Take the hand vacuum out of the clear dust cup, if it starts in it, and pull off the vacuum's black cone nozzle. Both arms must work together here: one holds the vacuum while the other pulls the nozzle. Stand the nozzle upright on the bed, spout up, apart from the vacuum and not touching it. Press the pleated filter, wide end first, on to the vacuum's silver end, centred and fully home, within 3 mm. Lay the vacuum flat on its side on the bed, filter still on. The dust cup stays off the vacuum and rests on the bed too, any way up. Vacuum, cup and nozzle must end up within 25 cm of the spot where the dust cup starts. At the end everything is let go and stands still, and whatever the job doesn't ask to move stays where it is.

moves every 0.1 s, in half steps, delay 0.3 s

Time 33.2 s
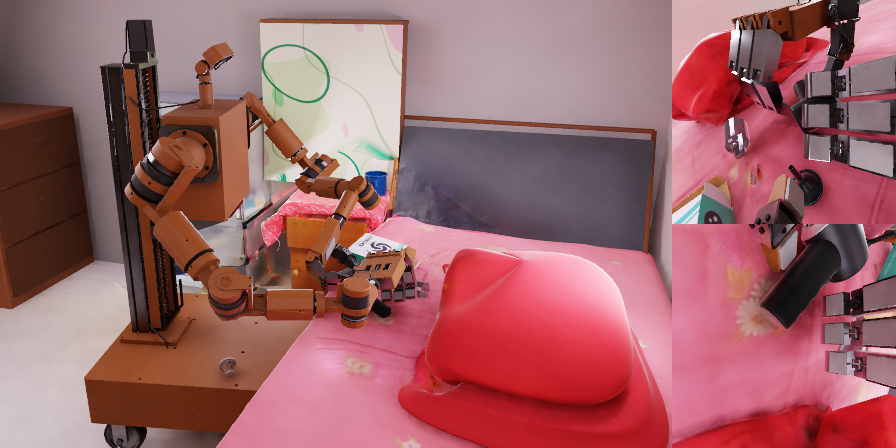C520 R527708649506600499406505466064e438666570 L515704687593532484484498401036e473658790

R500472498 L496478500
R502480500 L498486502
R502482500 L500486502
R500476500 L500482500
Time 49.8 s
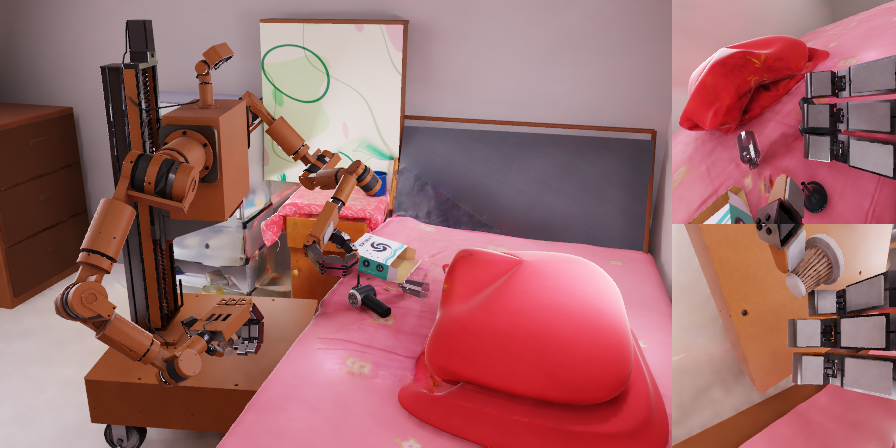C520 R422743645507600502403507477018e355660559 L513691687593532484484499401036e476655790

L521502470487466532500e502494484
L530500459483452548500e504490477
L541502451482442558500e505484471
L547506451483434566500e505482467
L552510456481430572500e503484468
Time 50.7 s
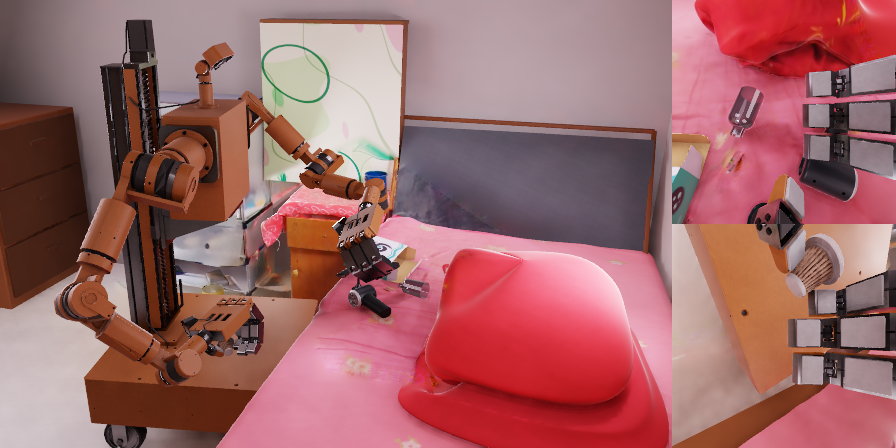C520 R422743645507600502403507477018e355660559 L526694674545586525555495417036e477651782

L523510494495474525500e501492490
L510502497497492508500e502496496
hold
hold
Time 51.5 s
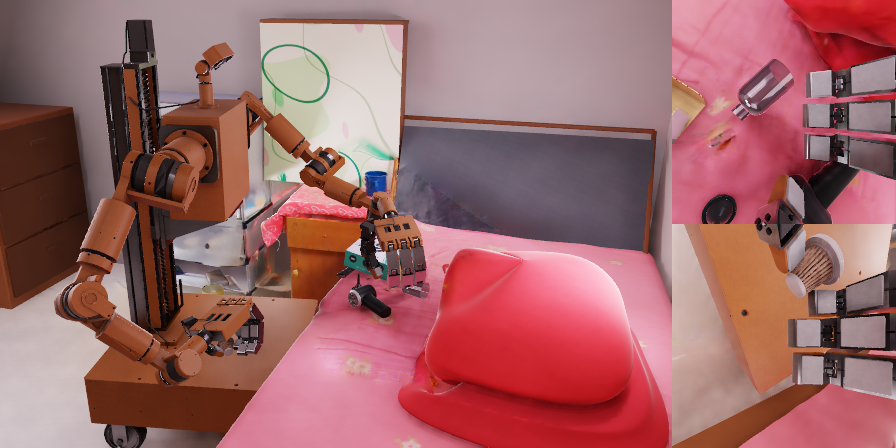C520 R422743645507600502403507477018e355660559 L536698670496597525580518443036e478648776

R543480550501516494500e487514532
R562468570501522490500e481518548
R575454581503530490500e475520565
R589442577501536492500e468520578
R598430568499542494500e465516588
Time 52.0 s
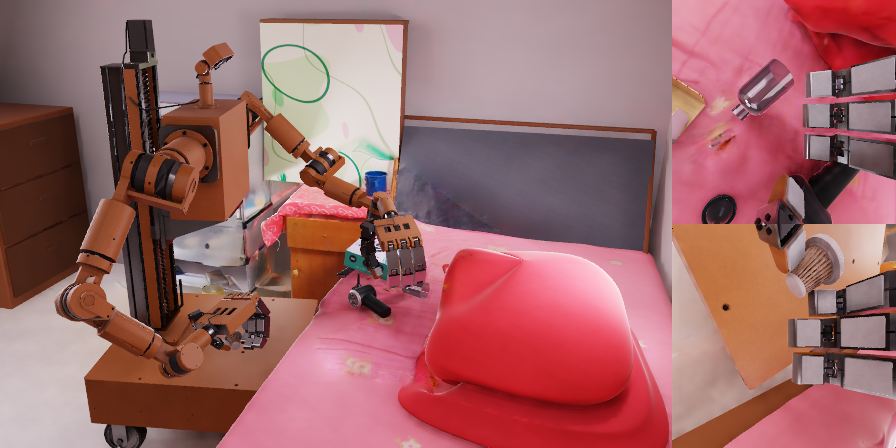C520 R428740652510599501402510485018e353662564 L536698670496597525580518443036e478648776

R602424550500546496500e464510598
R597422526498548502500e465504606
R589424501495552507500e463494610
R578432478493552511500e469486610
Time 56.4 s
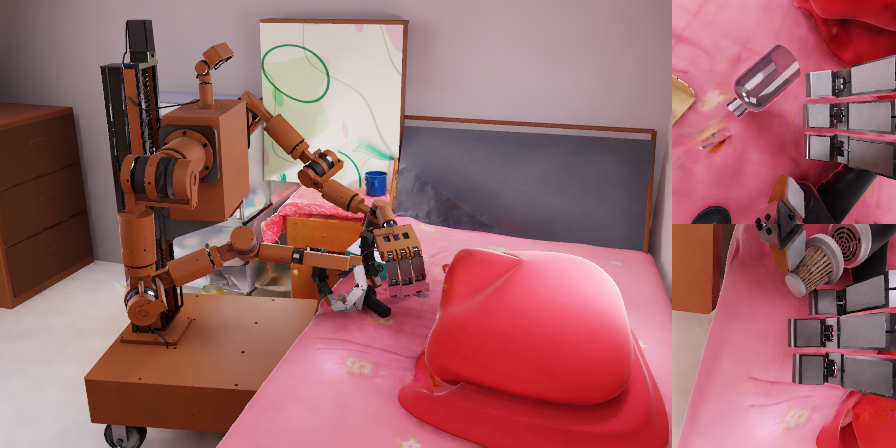C520 R500707646479596482442503581018e373681617 L536705669496597526581518444036e476648772

L500506498
L498504498
L498504498
L500506500
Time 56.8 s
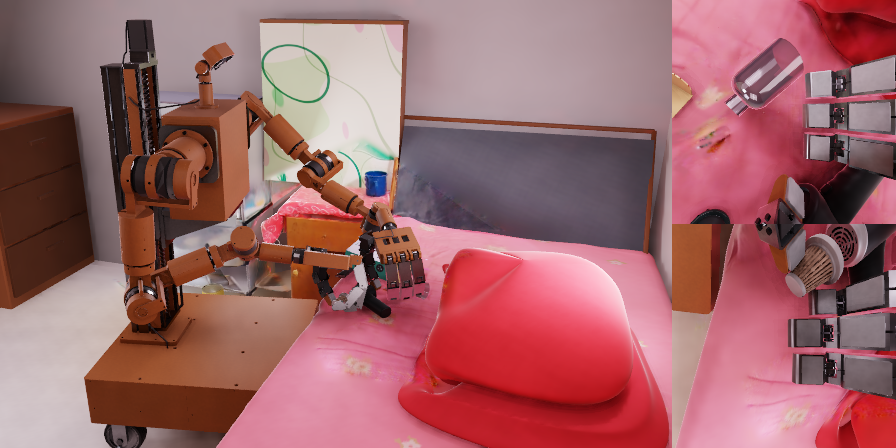C520 R500707646480596482442503581018e372681618 L535707669495597526581519444036e476647771

L500504500
L500504498
L498504498
L498504498e500502504
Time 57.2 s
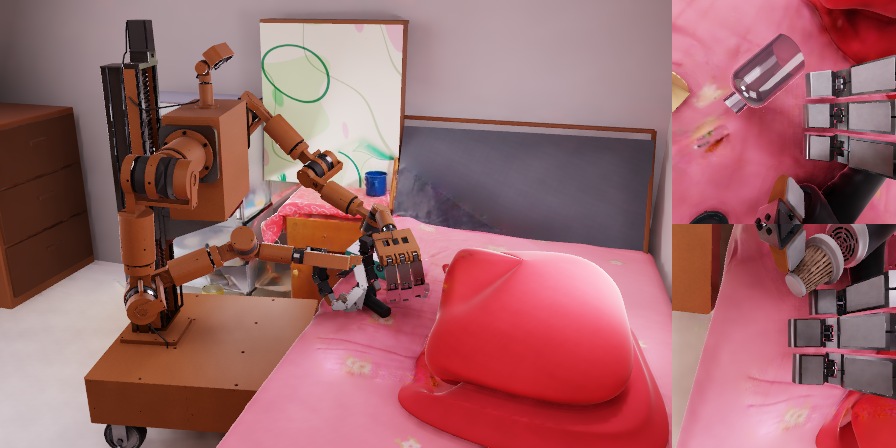C520 R500707646480596482442503581018e372681618 L535708669495597526581519444036e476647771

L500506500
Re493496509 L500502500
Re493496511 L498504500
L500504500
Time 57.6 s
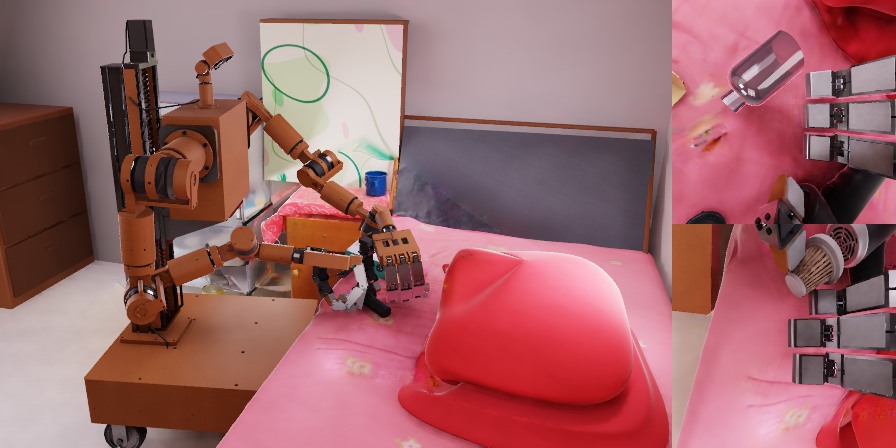C520 R500707646480596482442503581018e372681618 L535708668495597525581519444036e476647770

L500504500
hold
hold
hold
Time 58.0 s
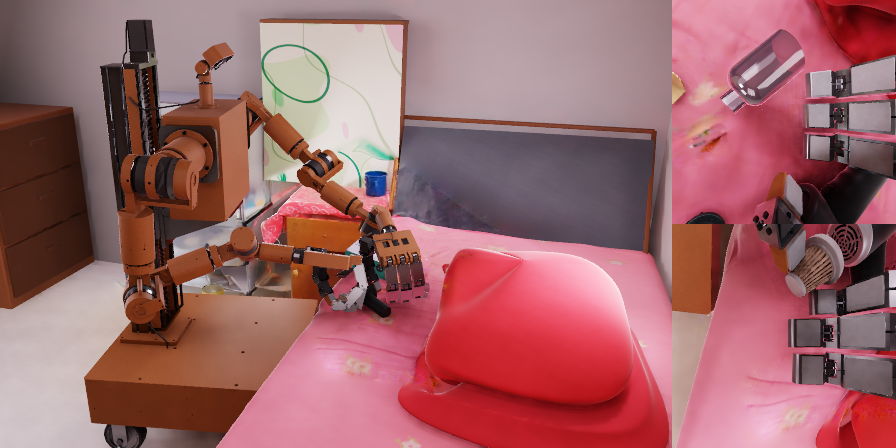C520 R500707646480596482442503581018e371681619 L535708668495597525581519444036e476646770

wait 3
R507498507 L498502496
R516498514502500498500 L495502494
R513500513 L496502496
R509502509
R511502509
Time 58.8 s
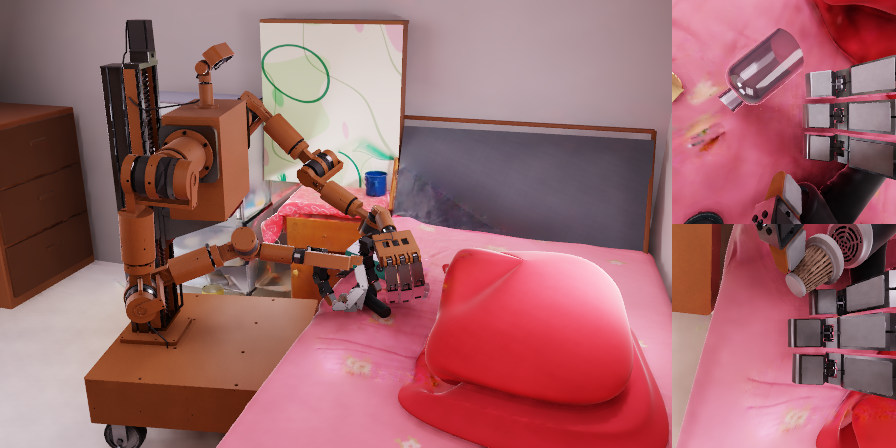C520 R501707647479596482442503582018e372681620 L535708668495597524581519444036e476646769

R511500509
R509500509
R509502507
R509502507
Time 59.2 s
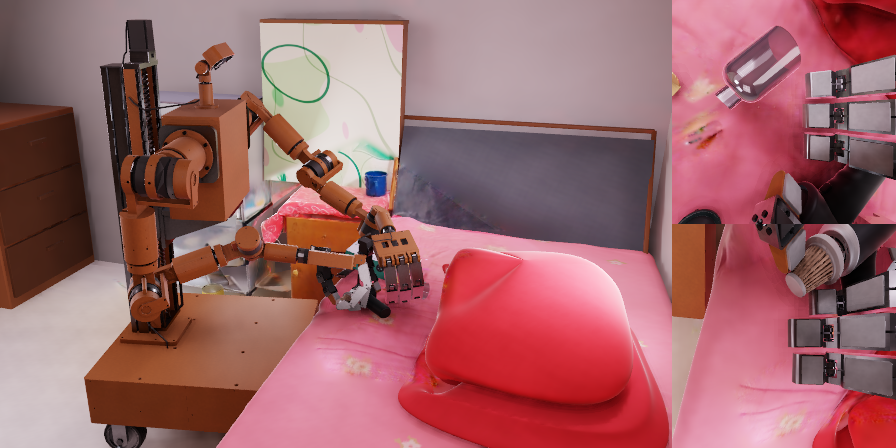C520 R503707648480596483442503582018e374681622 L534708667495597524581518444036e476646769

R507500507e515506492
R507500507e517506490
R507500509
R507500511
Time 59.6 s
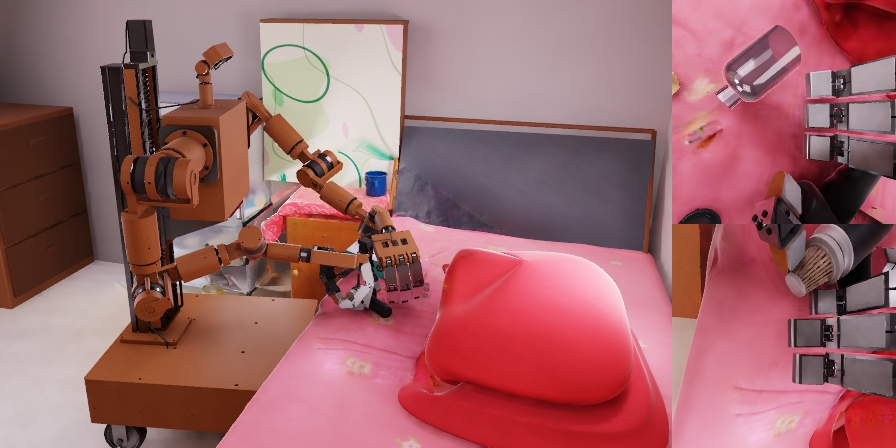C520 R505707649480596481443504582018e376681624 L534708667494597524581519444036e476646769

R507502511
R507502511
R503502510e513506491
R501502510e511506489
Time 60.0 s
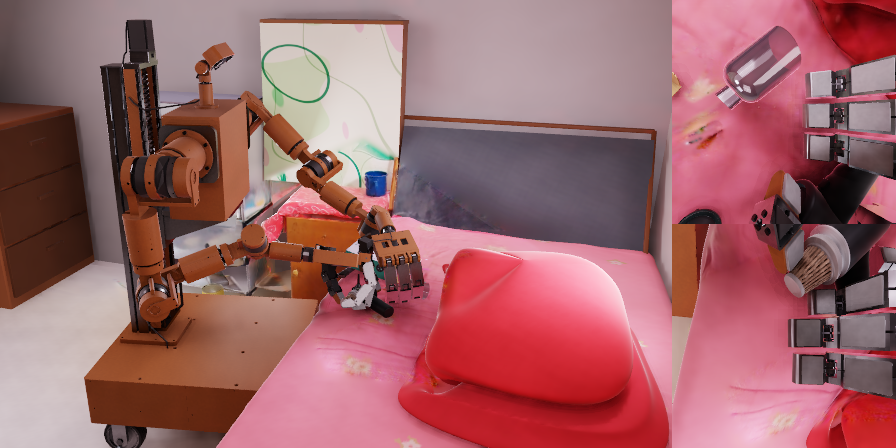C520 R507707649480596480443505582018e378682623 L534708667494597524581519444036e476646769

R501502508
R501502508
R499502508
R496500504
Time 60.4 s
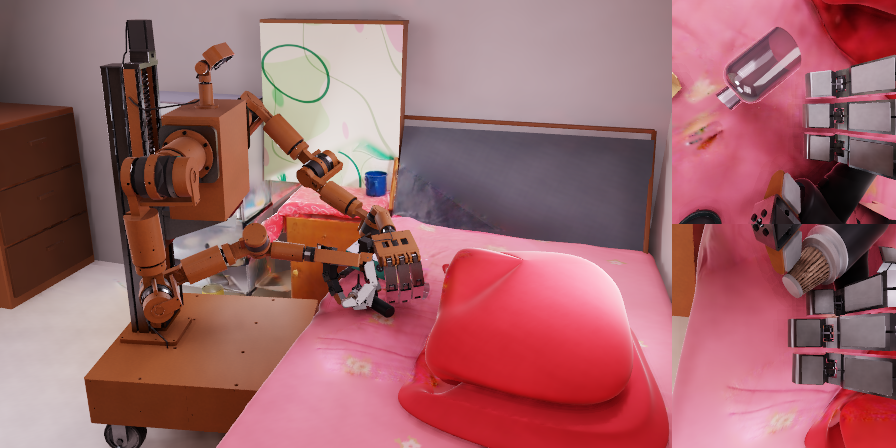C520 R508707650480596479443506582018e380682622 L534708667495597524581518444036e476646769

R494502503
R494502503
R494500503
R496500502
R496500502
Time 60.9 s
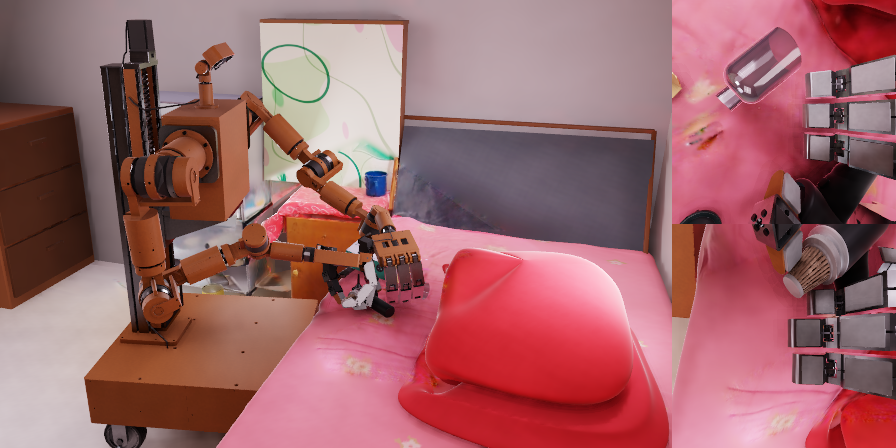C520 R507707650481596480443505582018e380682621 L534708667495597524581518444036e476646769

R496500500
Re505504487
R496500502e505504487
R496500500
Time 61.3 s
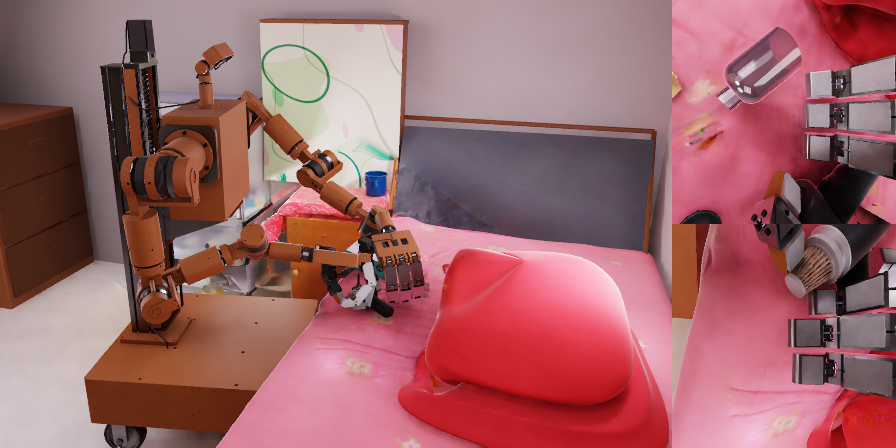C520 R506707649481596481443504582018e379682621 L534708667495597524581518444036e476646769

R496500498
R496500498
R496502500
R496502498
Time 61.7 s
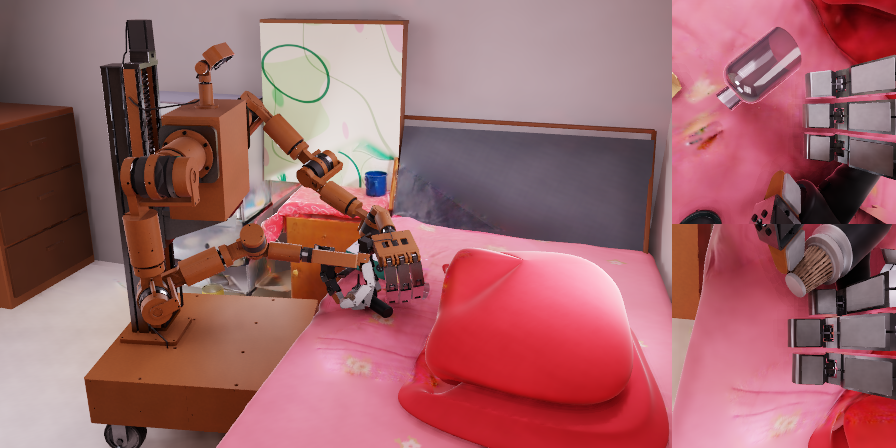C520 R506707649480596482443504582018e379683619 L534708667495597524581518444036e476646769

R496500498
R496500498
hold
hold
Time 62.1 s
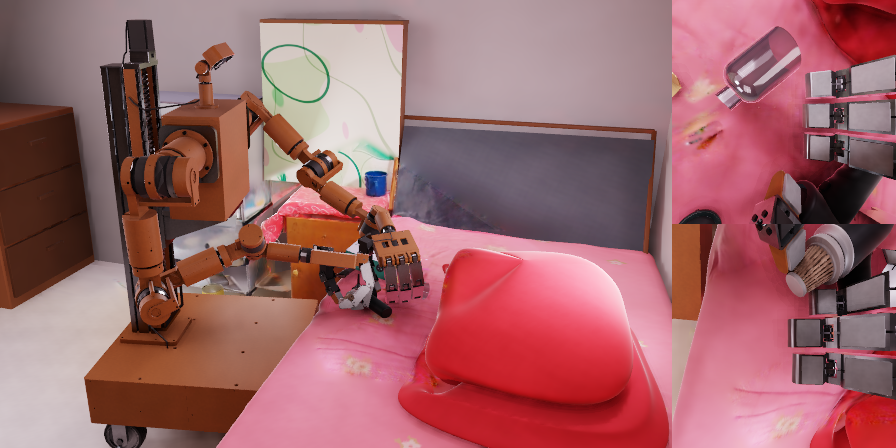C520 R505707649480596483442503582018e378683618 L534708667495597524581519444036e476646769

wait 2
R498500498
R495500494
R493500495
R494500497
R496498496
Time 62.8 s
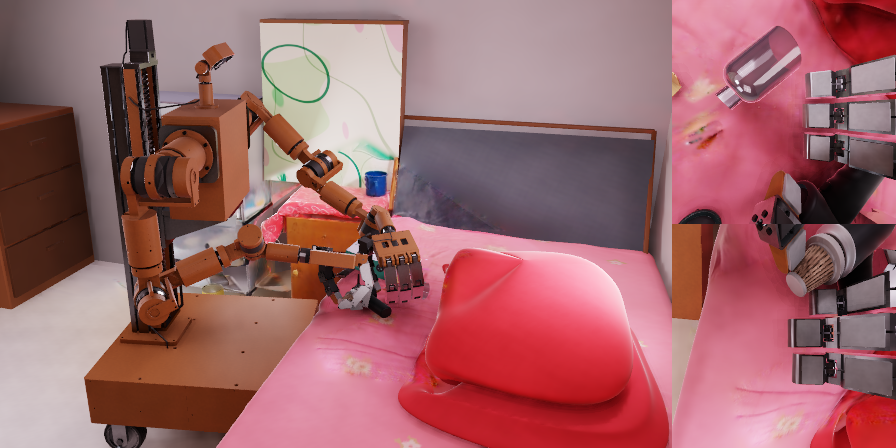C520 R504707649481597483442503582018e378683618 L534708667495597524581519444036e476646769

R495500494
R495500494
R498500496
R498500496
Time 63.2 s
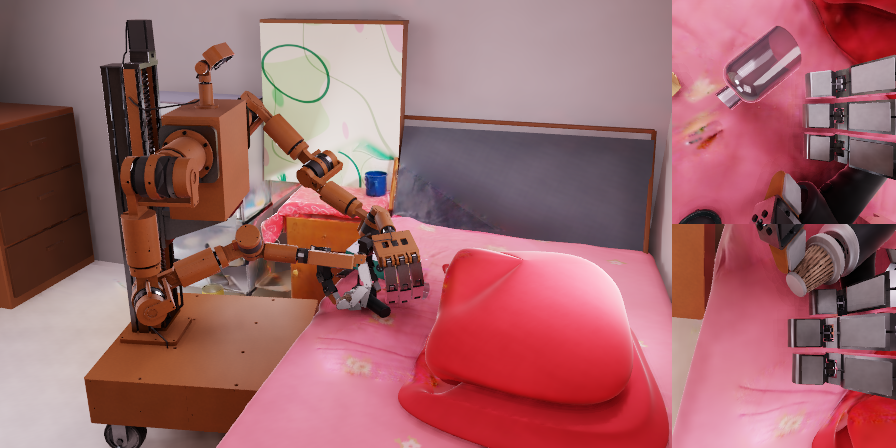C520 R503707648480597483442503581018e377682617 L534708667495597524581519444036e476646769

R496500496
R496500496e491496507
R496498496e491496507
R496498496
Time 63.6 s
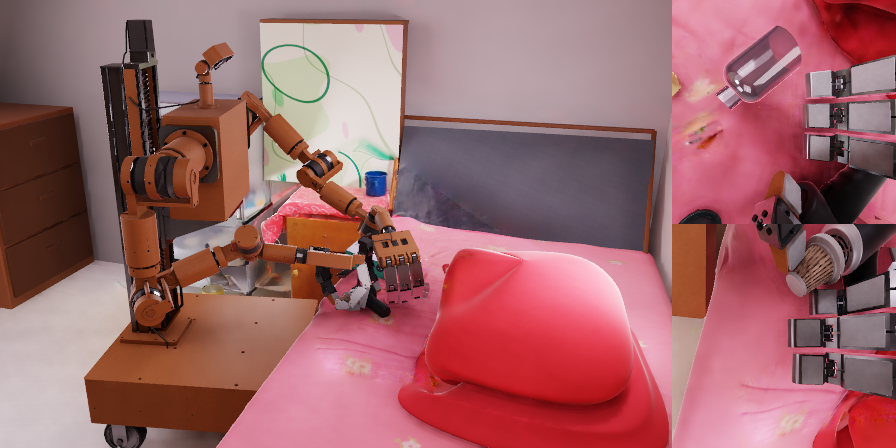C520 R502707648480597483442503581018e376682616 L534708667495597524581519444036e476646769

R498500496
R498500496
R498500496
hold
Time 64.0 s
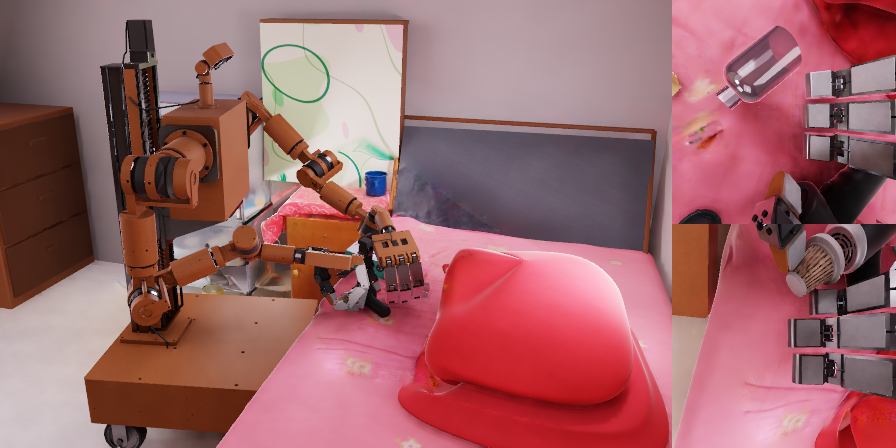C520 R501707647480597483442502581018e374682617 L534708667495597524581519444036e476646769

hold
hold
hold
R504498504500502500500
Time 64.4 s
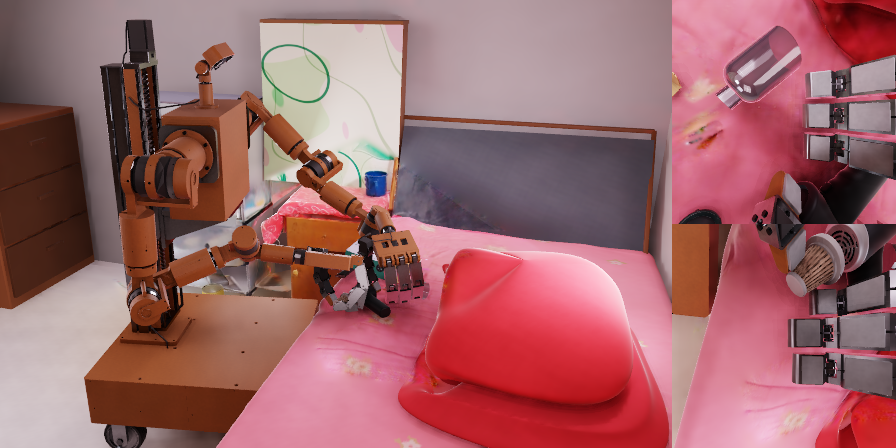C520 R501707647480597483442502582018e374682617 L534708667495597524581519444036e476646769

R511498509500504500500
R511498509500506500500
R509498505
R509500505
R509502507
R507502505
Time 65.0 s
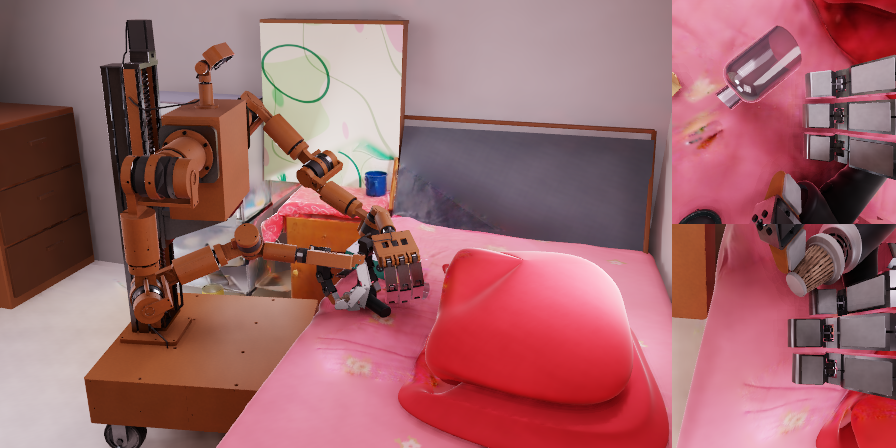C520 R503707648480596483444503583018e375682620 L534708667495597524581519444036e476646769

R506500503
R507500505
R502500504e511504493
R502500504e513506491
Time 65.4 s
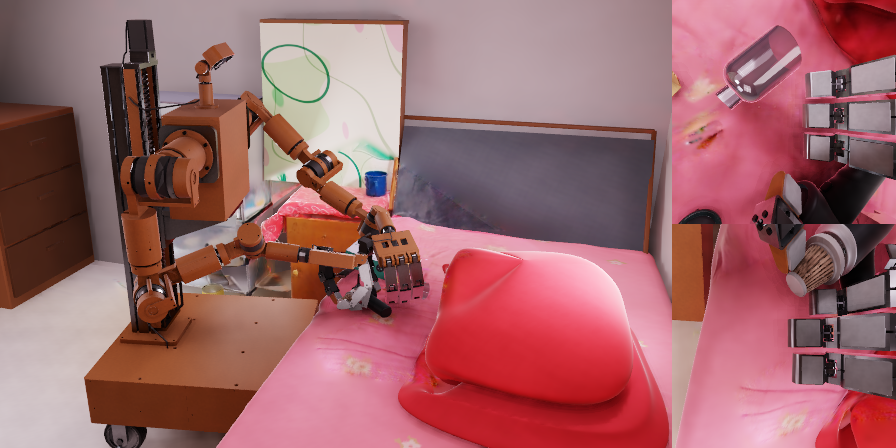C520 R504707649480596483445503583018e377682621 L534708667495597524581519444036e476646769

R506500503
R506500503
R504500504
R503500506
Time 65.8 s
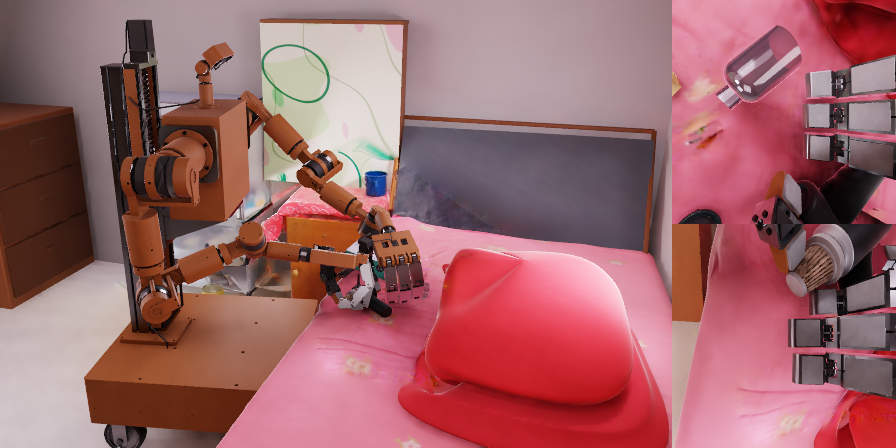C520 R505707649479596483445503584018e379682621 L534708667495597524581519444036e476646769

R503500506
R505502506
R505502506e513504491
R503500506e513504491
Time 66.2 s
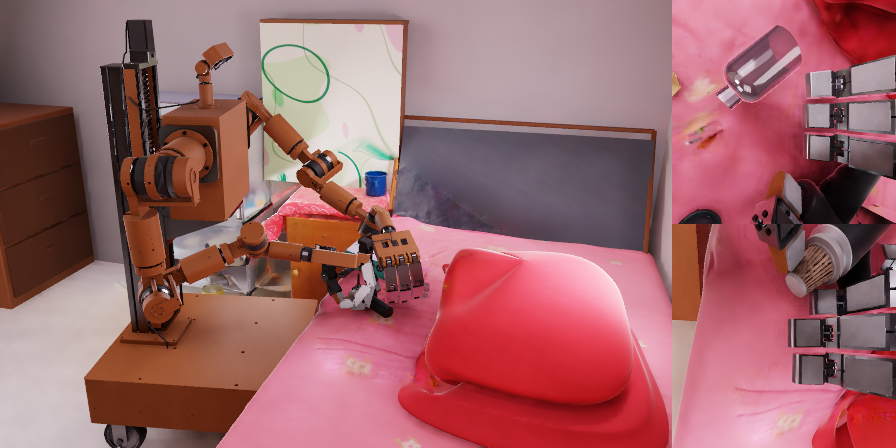C520 R506707649479596482445504584018e380682621 L534708667494597524581519444036e476646769

R503500506
R503500508
R503502508
R505502508
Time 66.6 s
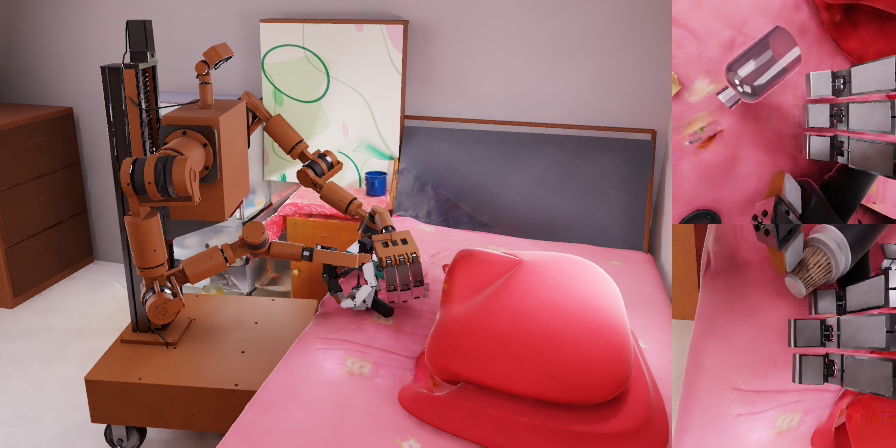C520 R507707649479596481445505584018e381683620 L534708667495597524581519444036e476646769

R505500510
R503500510
R501502508e511504491
R501500508e511504489
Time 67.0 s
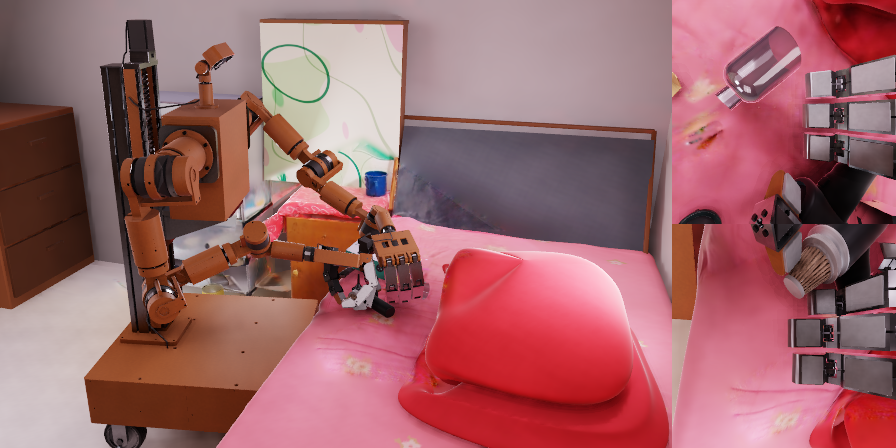C520 R508707649479596480445505584018e382683621 L534708667495597524581519444036e476646769

R501500508
R501502508
R501502506
R499500508
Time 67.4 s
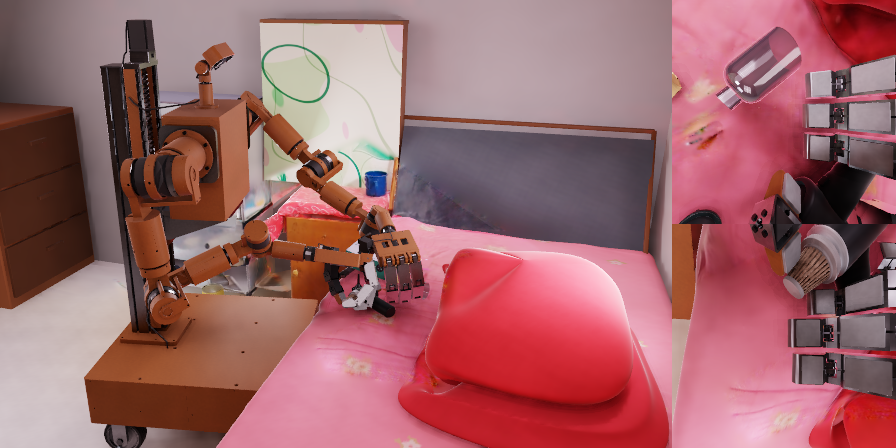C520 R508707650479596480446506584018e384683620 L534708667495597524581518444036e476646769

R499500508
R501500506
R501500508
R499500508
R499500506
R501502508
R501500508
R499500506
R499502508
R501502508
R501500506
R496500504
R494500503
R494498503
R494500501
R494500501
R494500501
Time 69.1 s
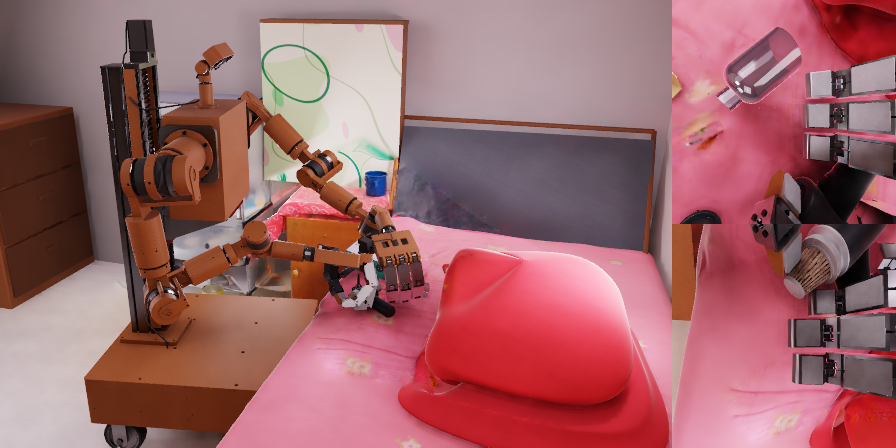C520 R508707650479596481446505584018e383683619 L534708667495597524581518444036e476646769

R496500500
R496500500
R496500498
R496502498
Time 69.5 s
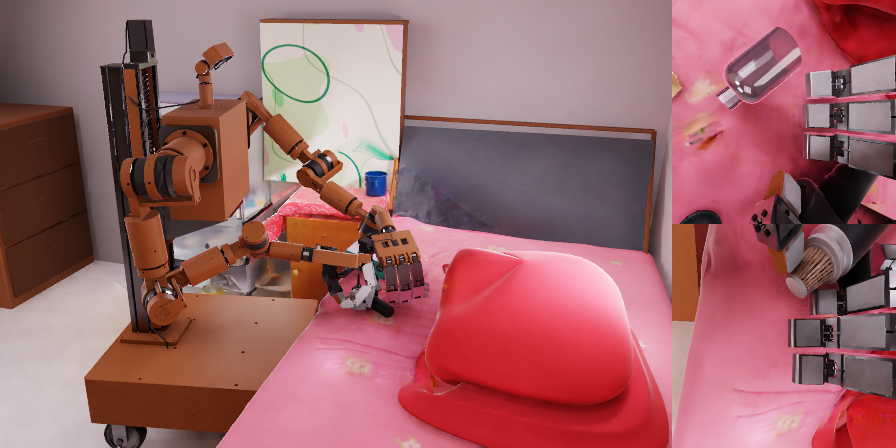C520 R507707649480596482445504584018e382683618 L534708667495597524581518444036e476646769

R496500498
hold
R496500498
R496500496
